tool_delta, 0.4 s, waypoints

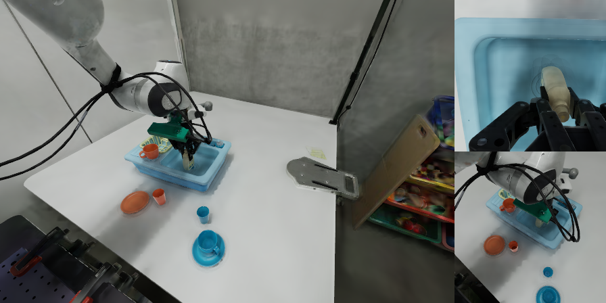R -162 451 526, 0 100 -3, -93 1 36, 27. Camera 564, 0 63 78, 100 0 0

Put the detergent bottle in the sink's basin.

R486505514499497500473
